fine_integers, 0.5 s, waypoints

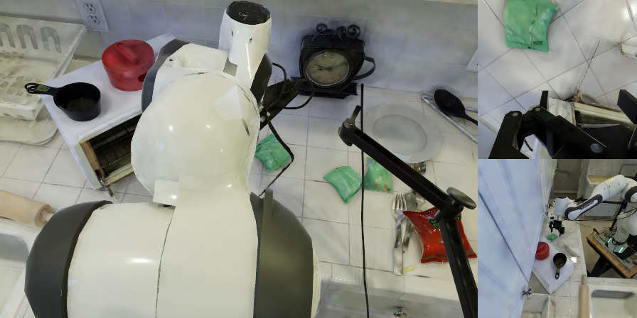R 579 -279 151, 18 3 -98, -45 89 -6, 88. Camera 18 -66 840, 55 -23 -80, -38 -92 0
57914,-27913,15068,-6999,28770,-221,8760

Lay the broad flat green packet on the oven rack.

56341,-39470,4839,-2625,26745,633,8760
